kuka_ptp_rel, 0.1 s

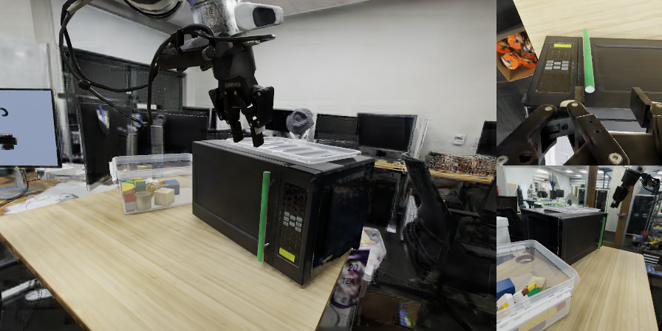R joints -8 -6 -26 -126 11 139 -31, 504 -311 307, 34 -5 -94, 16 99 0, 50. Camera 141 -573 363, 79 56 -23, 59 -81 6

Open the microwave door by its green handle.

PTP_REL {A1 0.17, A2 2.00, A3 -0.09, A4 0.97, A5 1.07, A6 0.35, A7 -0.55}
GRIP(49.7)
